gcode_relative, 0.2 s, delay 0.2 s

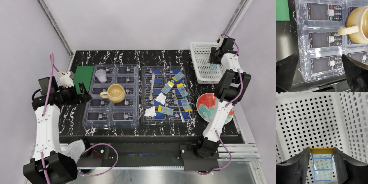R 576 -504 90, 67 -22 -71, -22 -97 9, 44. L 242 316 180, 65 -27 -71, -4 -95 32, 84. Camera -122 9 856, 51 2 -86, 1 -100 -2

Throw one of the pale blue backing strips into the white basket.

T1 G91 G1 X0.0 Y0.0 Z-5.5 A0.1 B0.6 C0.0 S39.2
